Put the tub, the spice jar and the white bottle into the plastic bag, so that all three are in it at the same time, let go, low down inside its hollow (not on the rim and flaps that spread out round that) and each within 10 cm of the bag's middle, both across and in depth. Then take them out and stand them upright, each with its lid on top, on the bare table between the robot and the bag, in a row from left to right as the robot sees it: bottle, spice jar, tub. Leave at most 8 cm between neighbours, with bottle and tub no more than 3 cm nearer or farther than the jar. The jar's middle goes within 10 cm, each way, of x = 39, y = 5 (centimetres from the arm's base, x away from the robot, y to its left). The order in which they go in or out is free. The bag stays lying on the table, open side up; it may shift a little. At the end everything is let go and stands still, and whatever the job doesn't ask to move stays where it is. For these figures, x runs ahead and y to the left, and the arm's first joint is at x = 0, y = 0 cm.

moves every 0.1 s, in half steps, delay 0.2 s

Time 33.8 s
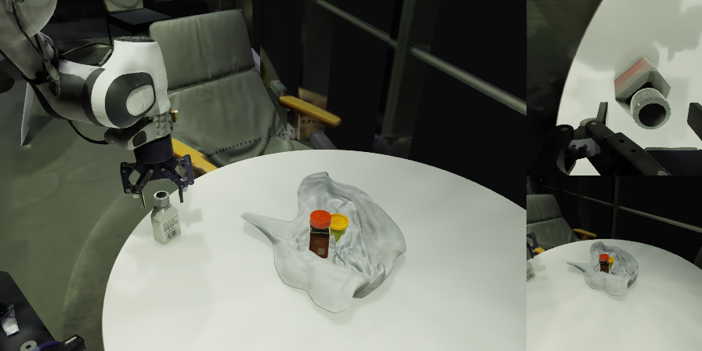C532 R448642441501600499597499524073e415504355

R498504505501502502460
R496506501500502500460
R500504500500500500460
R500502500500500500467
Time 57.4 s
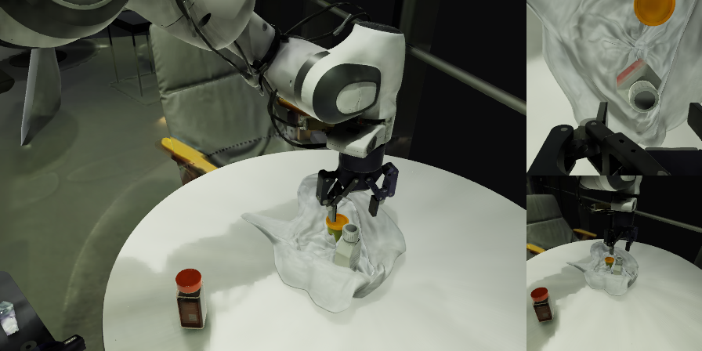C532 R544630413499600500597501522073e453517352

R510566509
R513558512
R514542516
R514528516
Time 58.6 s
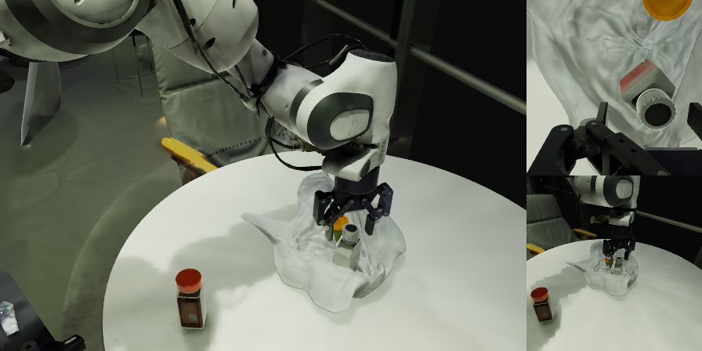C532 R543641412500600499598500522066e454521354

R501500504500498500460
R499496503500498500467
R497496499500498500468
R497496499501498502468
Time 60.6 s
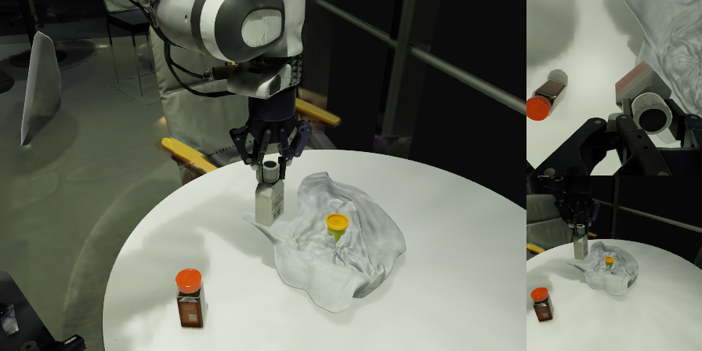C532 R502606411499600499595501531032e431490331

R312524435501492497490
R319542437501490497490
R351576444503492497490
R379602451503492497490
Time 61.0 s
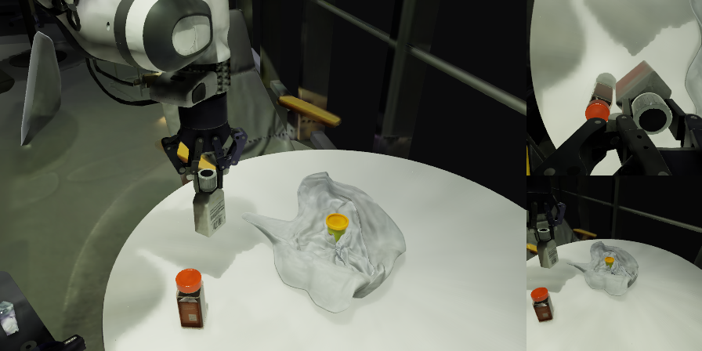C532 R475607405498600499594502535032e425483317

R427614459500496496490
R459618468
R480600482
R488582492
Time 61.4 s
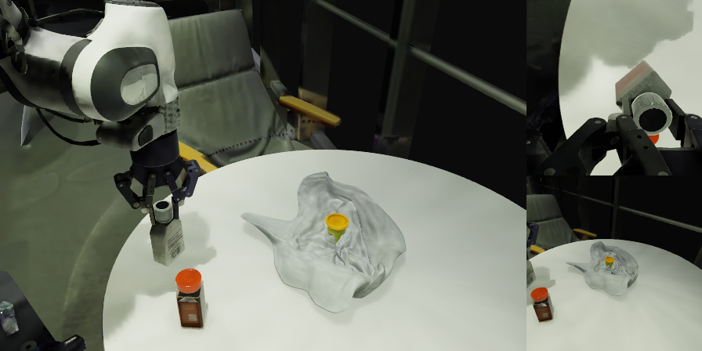C532 R459621400499600500592501539032e423483315

R490552495
R490528495
R489508498
R489498500
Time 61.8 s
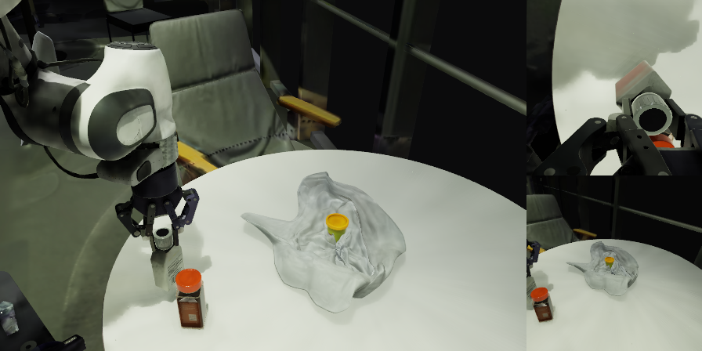C532 R458633398500600499593500538032e423485324

R489496500
R489498498
R488498496
R488498496
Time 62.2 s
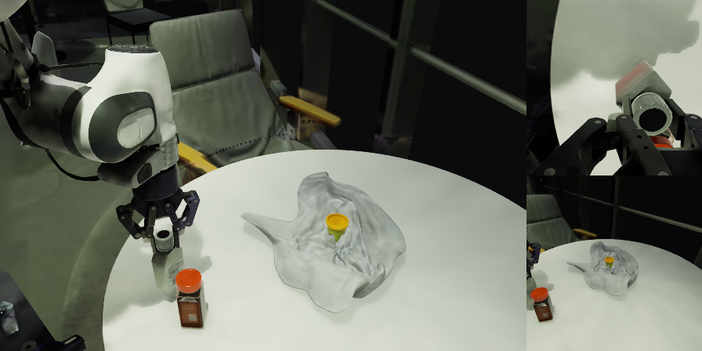C532 R458634399501600499592500538032e423486325

R490498495
R492498495
R495498493
R496498495
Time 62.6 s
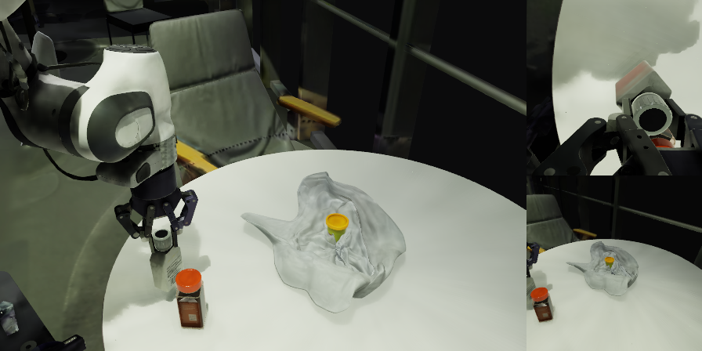C532 R457634399500600499592500539032e423486325

R499496496
R499496498
R499494498
R499494498
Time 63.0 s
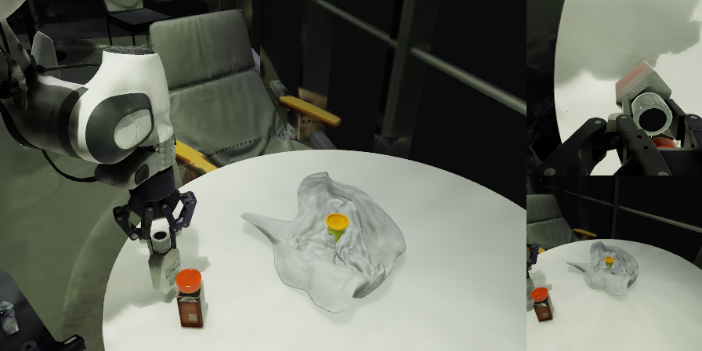C532 R457634398500600499592500539032e423486325

R499496498
hold
hold
hold
hold
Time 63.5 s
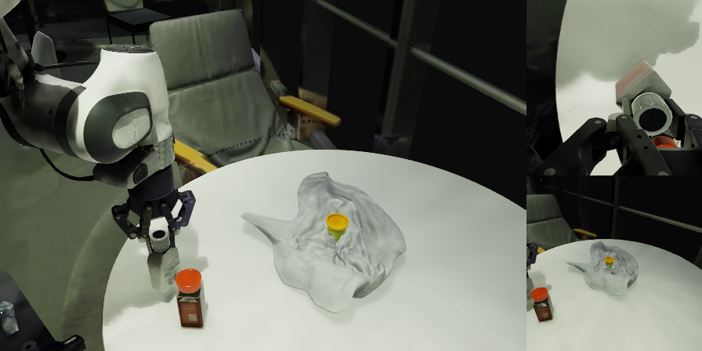C532 R457633398500600500592500539032e423485324

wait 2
R509516495
R515530488
R513542489
R514552493
R514554497
R511550502
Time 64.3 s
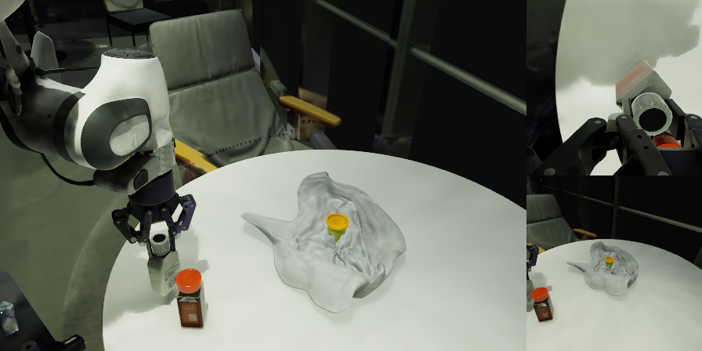C532 R457635397499600501592500538032e423485325

R510542505
R507532508
R507524508
R508518510
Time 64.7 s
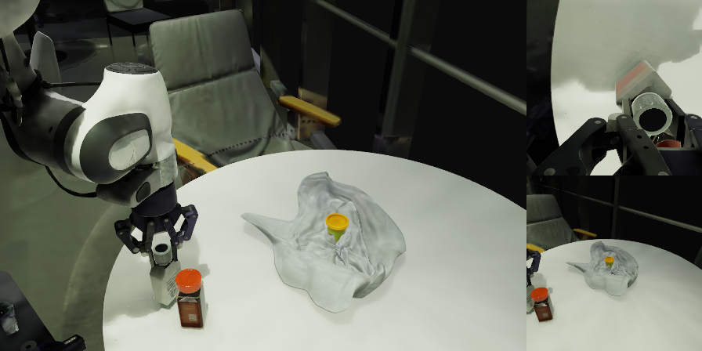C532 R458639396500600501592500538032e423487328

R508518510
R508516510
R507514508497498499538
R505510507499498498538
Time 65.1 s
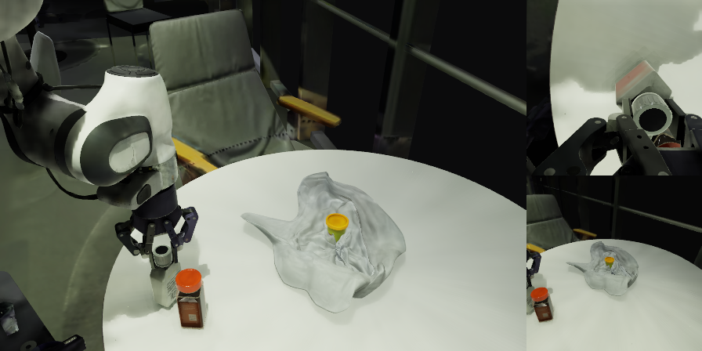C532 R458640396500600500592500538032e423487329

R501504504500500500538
R500498500500500500530
R501478497500500500519
R501460497500500500506
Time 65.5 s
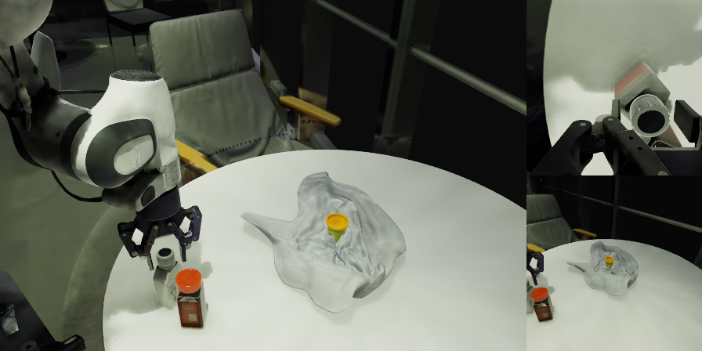C532 R459642397500600500592500539058e423489332

R530430506
R555404512
R596394524507510502500
R625398533516518503500
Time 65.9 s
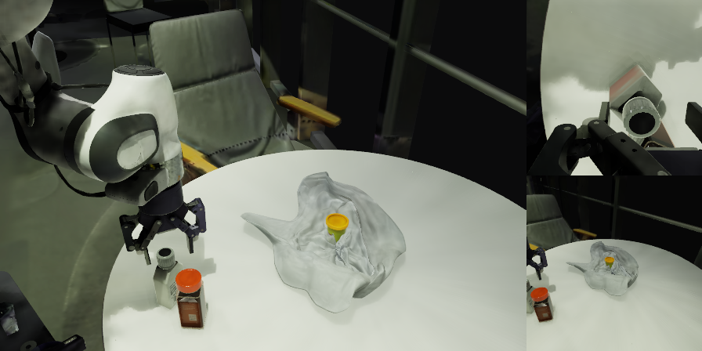C532 R461640399500600500592500539070e424488331

R646420538526528501500
R651442540531536503500
R653464546533540503500
R657484555535540502500
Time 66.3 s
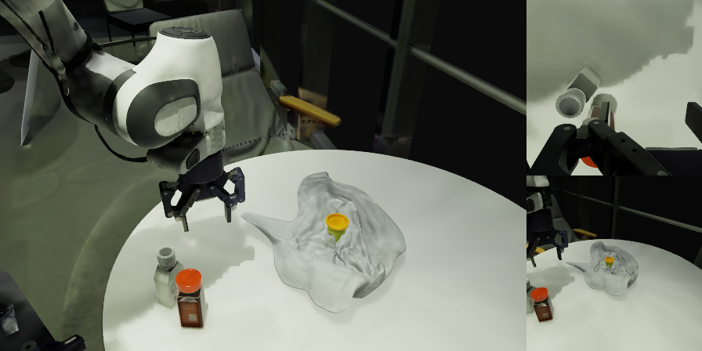C532 R480626406500599510596497529070e427487327

R660506563534542500500
R662524568532542501500
R662542570532542501500
R663552572534542500500
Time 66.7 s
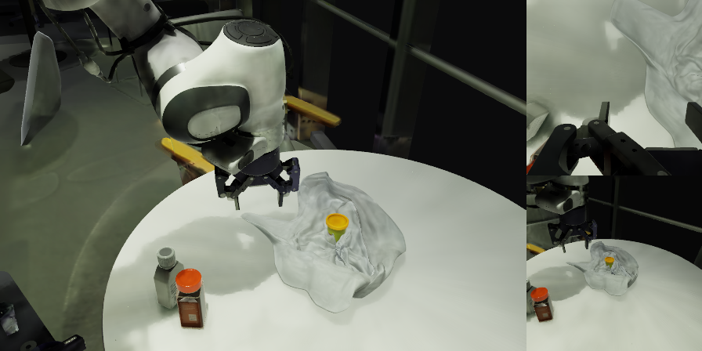C532 R503622413503595531600495506070e434491331

R656572570534542500500
R648586567534540500500
R617596557526530501500
R589600546517522500500
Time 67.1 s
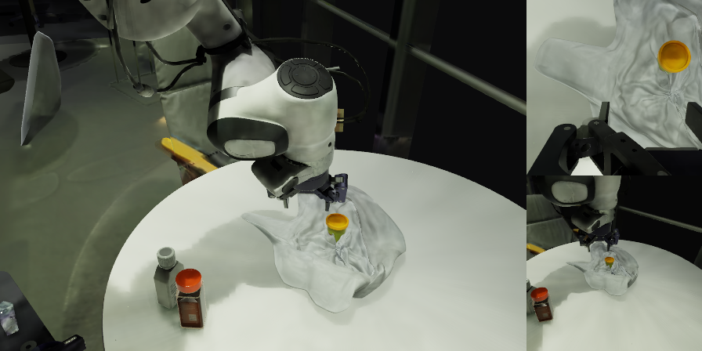C532 R526629422511588546598497483070e446502341

R558582536510512498500
R534560530506506498500
R519526523
R513502517
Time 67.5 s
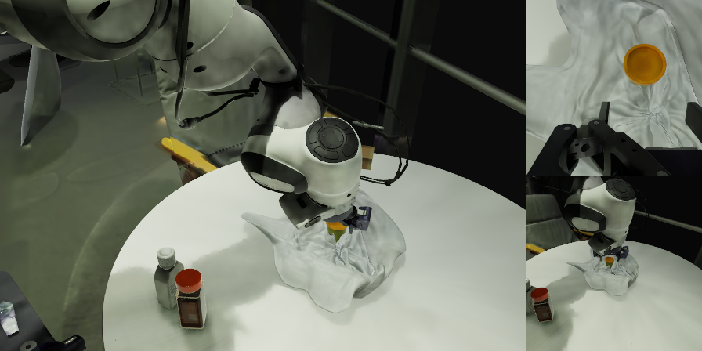C532 R538645426515584552596501472070e459515346

R509486514
R508482510
R507482506
R506486504
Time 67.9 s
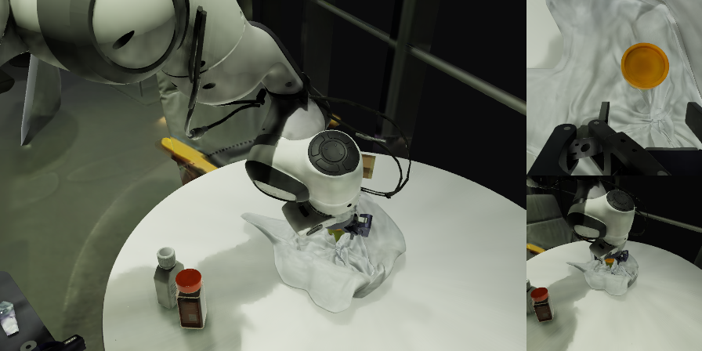C532 R539649428515583553596501471070e461520348

R503488503
R501490502
R498492501
R497494499
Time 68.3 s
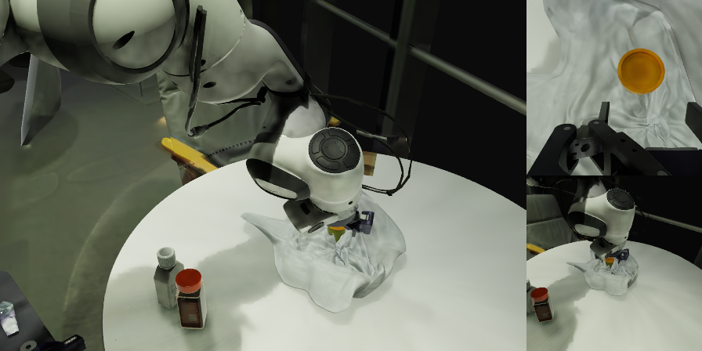C532 R540648429516583553596500471070e461520348

R496494500
R496494500
R496494500
R497496497
R495498498
R494500496
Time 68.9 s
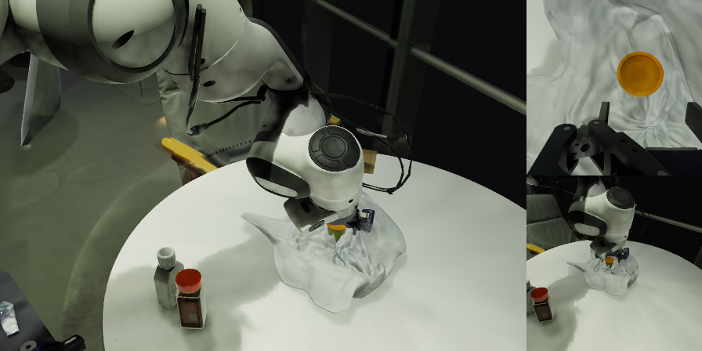C532 R540647429516583554596500471070e461520348

R494502496
R494502496
R496500495
R497500497
hold
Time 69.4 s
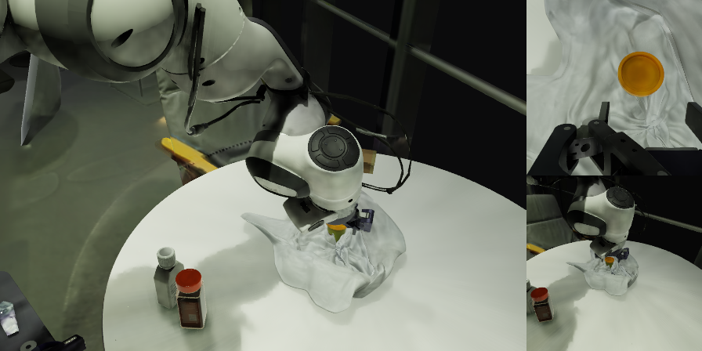C532 R540647429516583554596500471070e461519348

hold
hold
hold
hold
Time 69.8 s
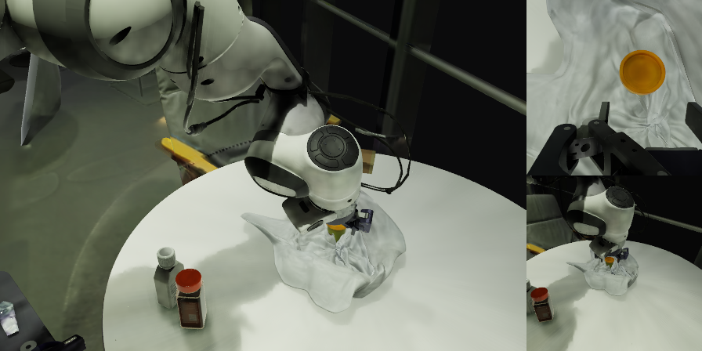C532 R540647429516583553596500471070e461519348

R505520513
R508538527
R514562544
R523586557
R530588557
R532582552
R531560538
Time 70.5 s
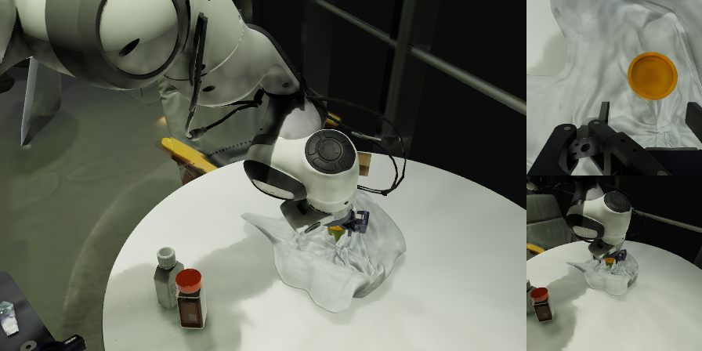C532 R539652432515583553596500473070e461523350

R529538528
R524522519
R521516516
R519516512
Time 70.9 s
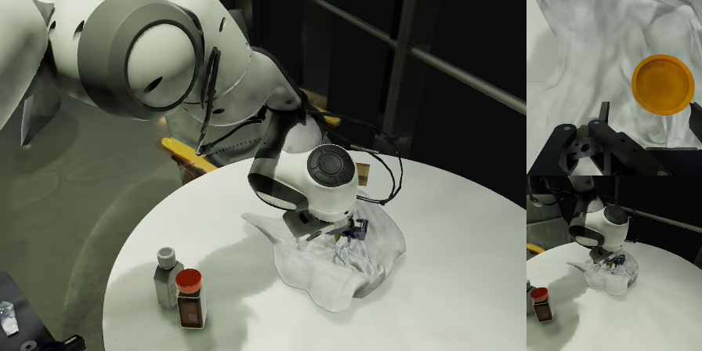C532 R540659436515583553596500473070e463530354

R517518511
R514518510
R511516507
R508512504
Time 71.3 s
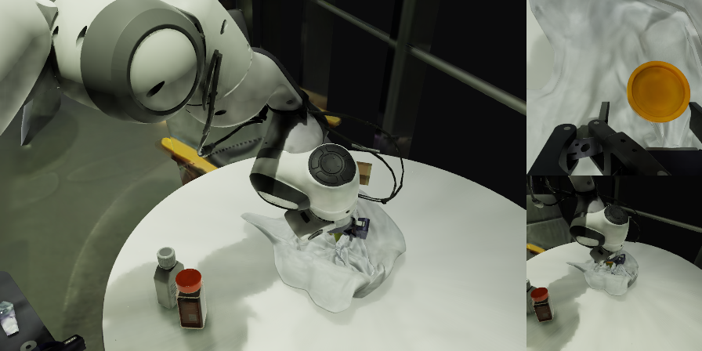C532 R541659437516583554596501471070e463531354

R504506500
hold
R499496498
R499494498
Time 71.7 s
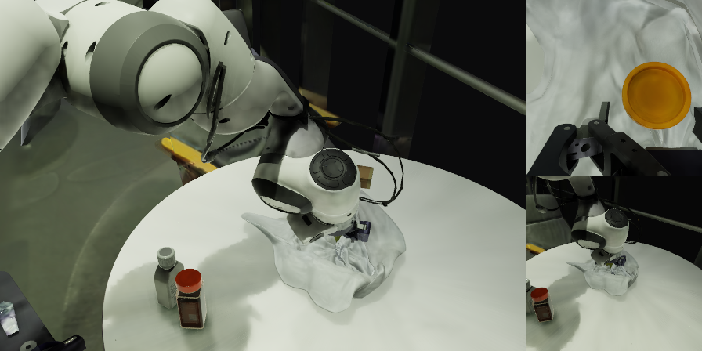C532 R543661438516583553596500471070e464534355

R499494496
R497496497
R497496497
R497496497
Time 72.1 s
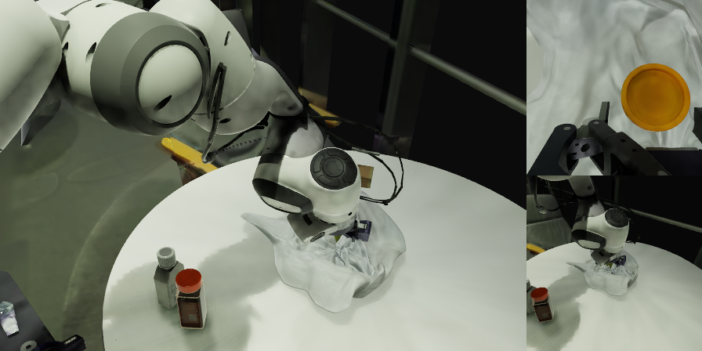C532 R543661438516583553596500471070e464534355

R497496497
R497496497
R497496497500500500460
R497496497500500500460
R497496497500500500460
R497496497500500500460
R497496497500500500460
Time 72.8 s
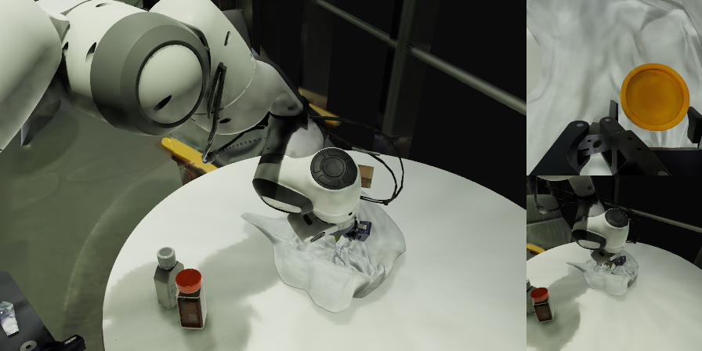C532 R543661438516583553596500471049e464534355

R497496497500500500460
R497496497500500500460
R497496499
R490480497
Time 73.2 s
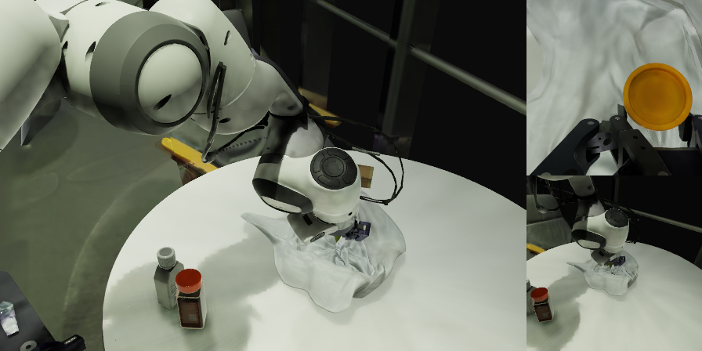C532 R543661438516583553596500471042e464534355

R483462495
R474426488
R467394480
R443384449500482500490
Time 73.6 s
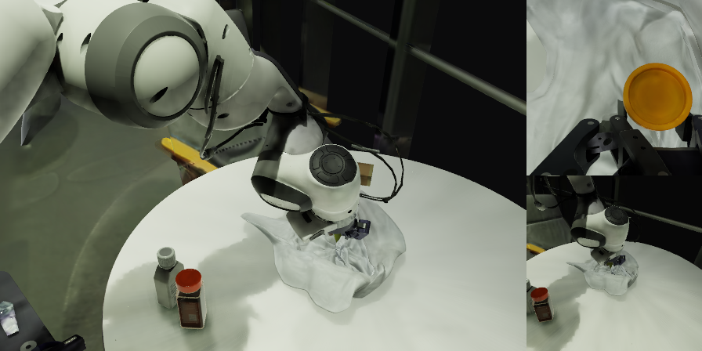C532 R542658437516583553596500471042e463531354

R421386418498466501490
R396414385499446503490
R384438364500436504490
R378464353500432504490
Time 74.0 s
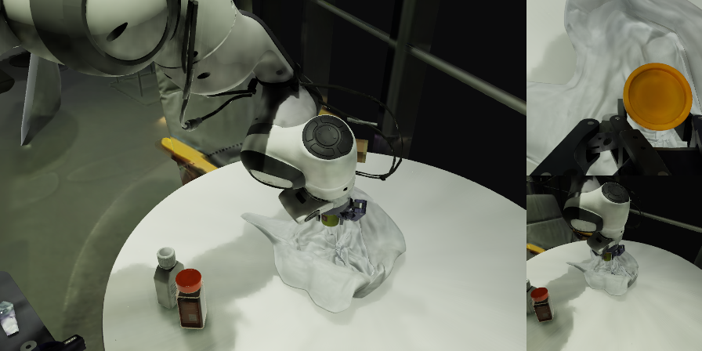C532 R536643432513583555598498479042e459517347

R378480353500430504490
R377496362501430502490
R379504370503430501490
R383512373503430501490
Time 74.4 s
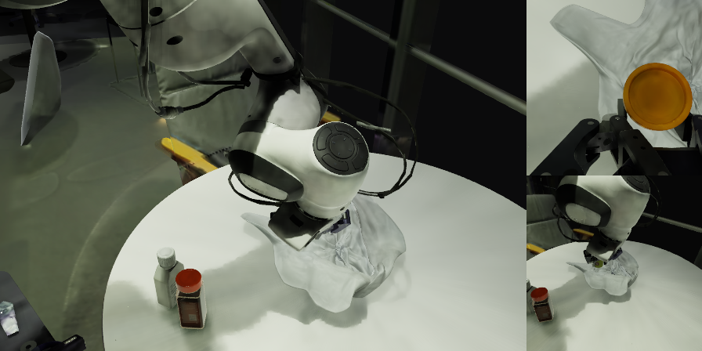C532 R519638410493584554599500512042e455502334

R388516375503430501490
R395524377504432499490
R401530381504434499490
R414536395506450498490
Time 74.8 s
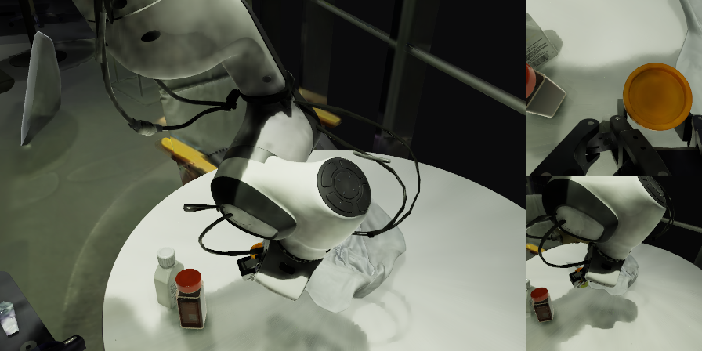C532 R501642389474584548589502546042e452496326

R427540412504466500490
R453536441504482500490
R476534464504490499490
R500520489506496498490
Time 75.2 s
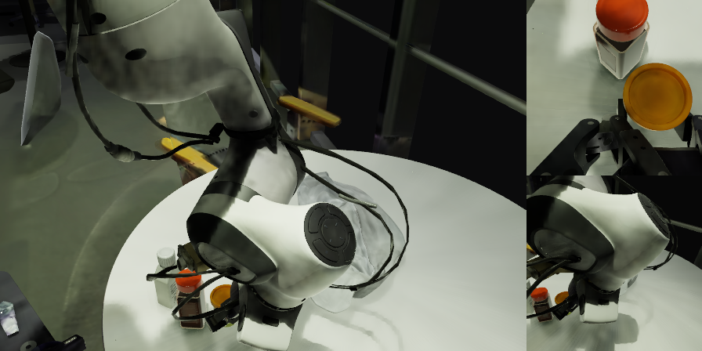C532 R486650372462583540575502566042e452495323

R514514503505498496490
R519510512505500496490
R523508515505502496490
R523508515505502496490
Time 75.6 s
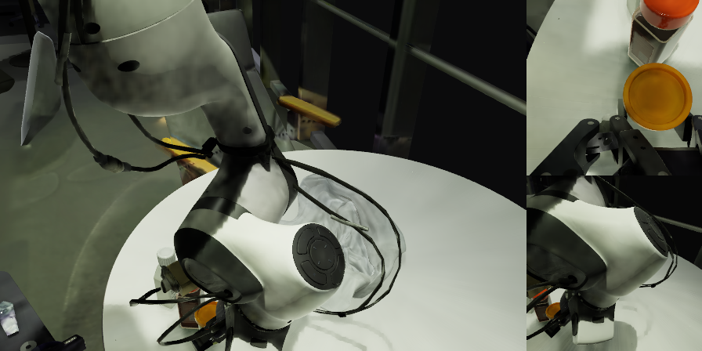C532 R481652367460583539573503569042e453495322

R521508516505502496490
R520508514
R516508513
R512508510
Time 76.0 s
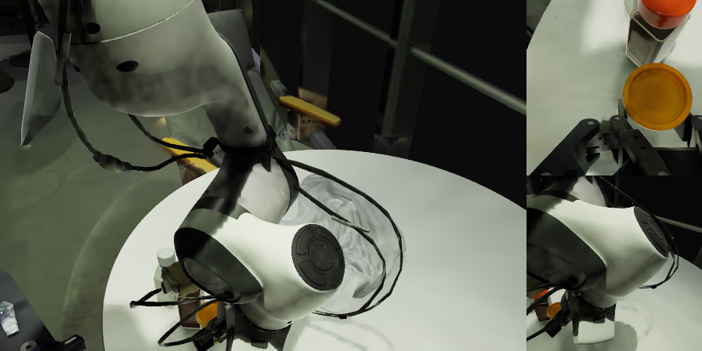C532 R482652368461583540573501569042e453495322

R507508506
R503506503
hold
hold
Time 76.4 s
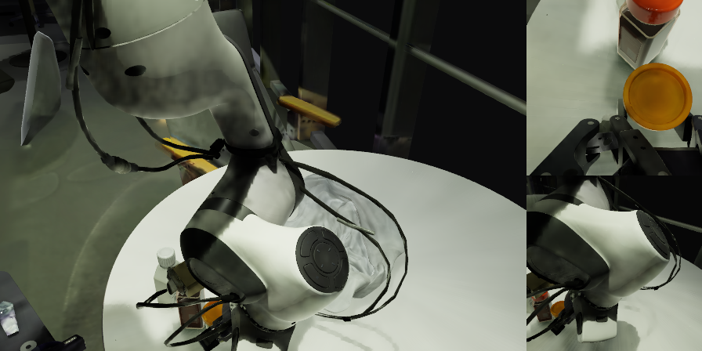C532 R484653369462583541573500568042e454496323

R498496501
R498496501
R498496501
R499496498
R499496498
R499496498
R499496498
R499496498
R492508507
R484520514
R485536512
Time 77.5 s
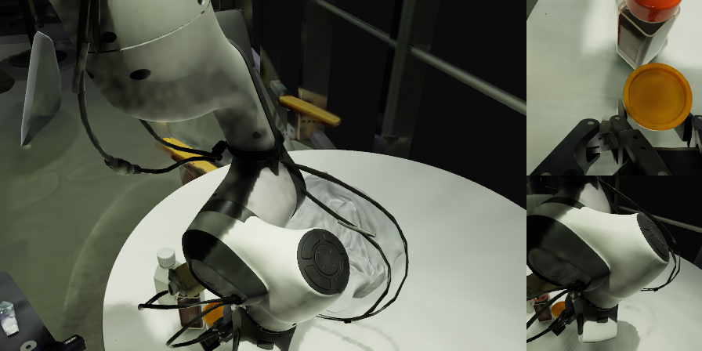C532 R484653369462583541573500568042e455497324

R485552506
R489554498
R495552498
R503538501
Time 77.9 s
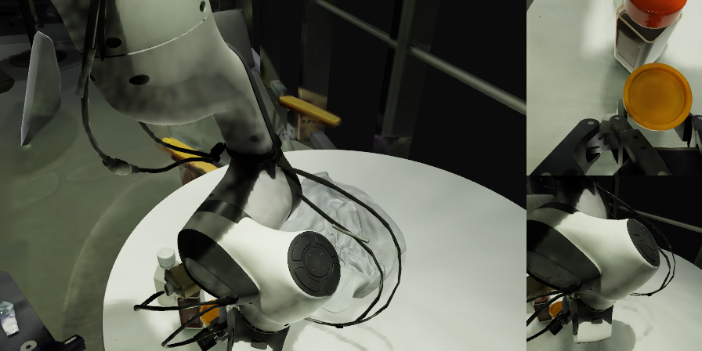C532 R482656371463583542573499568042e456498325

R506524504
R506516504
R504512505
R503510503
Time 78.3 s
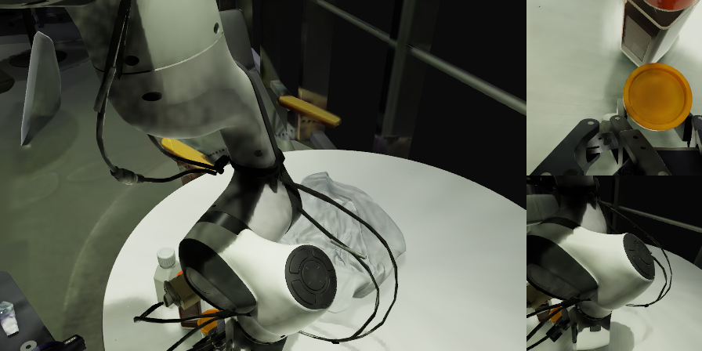C532 R482660370462583541573500568042e458500327

R501510502
R501510502501500502531
R501510502501500502531
R500506500500500500531
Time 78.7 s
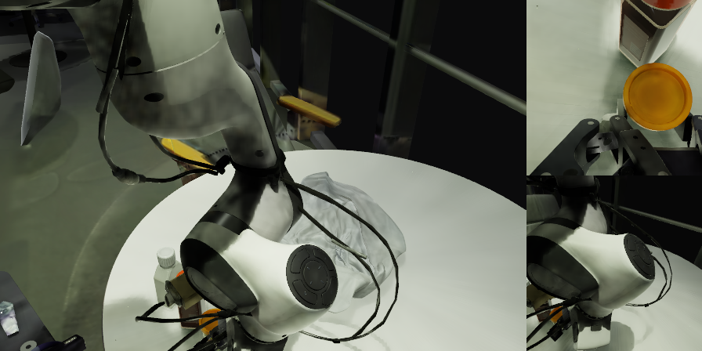C532 R482660371462583541573500568042e459501327

R500504500500500500525
R496500495500500500512
R490496491
R499480481
